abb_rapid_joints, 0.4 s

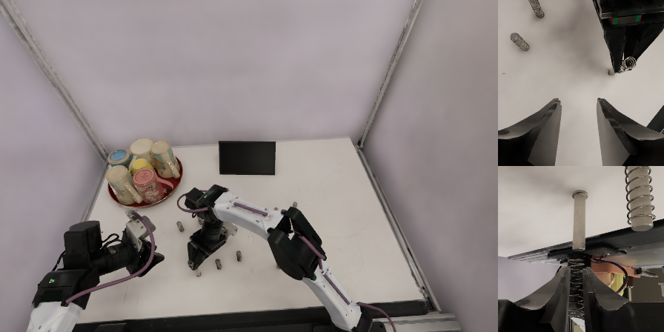R joints 51 132 115 -70 -26 93, 205 122 82, -32 32 -89, -67 -75 -3, 14. L joints -1 43 41 -40 38 29, 208 211 170, 54 -64 -55, -76 -65 1, 36. Camera -105 -46 859, 66 -1 -75, -5 -100 -3
T_ROB_R: MoveAbsJ [51.0,132.1,114.6,-70.0,-26.4,92.8], vmax, fine, tool0;
T_ROB_R: g_MoveTo 14.1;
T_ROB_L: MoveAbsJ [-0.9,42.7,41.0,-39.8,38.5,29.1], vmax, fine, tool0;
T_ROB_L: g_MoveTo 36.1;

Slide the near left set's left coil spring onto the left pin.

T_ROB_R: MoveAbsJ [50.0,132.1,115.5,-72.4,-28.7,94.9], vmax, fine, tool0;
T_ROB_R: g_MoveTo 0.0;
T_ROB_L: MoveAbsJ [-25.3,39.3,37.0,-30.3,15.7,9.7], vmax, fine, tool0;
T_ROB_L: g_MoveTo 36.3;
